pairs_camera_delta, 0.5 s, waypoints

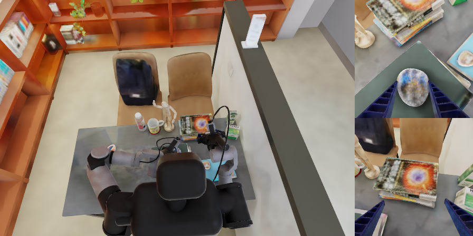R 185 87 1232, -17 -37 91, 97 -23 9, 103. L -5 212 1239, 39 -8 92, 81 49 -30, 54. Camera 1336, -2 -50 -86

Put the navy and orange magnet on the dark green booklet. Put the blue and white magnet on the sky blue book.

L: position x=-2 y=+8 z=+14 rotation rx=+0.0 ry=-0.1 rz=+0.1 grip=+15
